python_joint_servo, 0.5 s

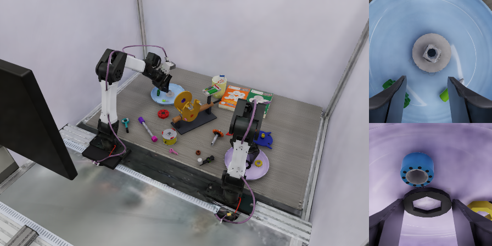R joints 6 90 45 -46 0 -33, 205 -300 18, -1 0 -100, 64 -77 0, 50. L joints 0 108 70 -10 18 20, 464 263 72, 63 -32 -71, -45 -89 0, 40. Camera -623 -412 1006, 65 33 -69, 45 -89 0
right.servo_j([0.109, 1.579, 0.791, -0.799, 0.001, -0.571])
right.gripper.move(0.050)
left.servo_j([0.003, 1.892, 1.221, -0.179, 0.322, 0.349])
left.gripper.move(0.040)

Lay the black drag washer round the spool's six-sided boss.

right.servo_j([0.289, 1.456, 0.928, -1.070, 0.001, -0.564])
right.gripper.move(0.007)
left.servo_j([0.003, 1.892, 1.221, -0.179, 0.322, 0.351])
left.gripper.move(0.038)
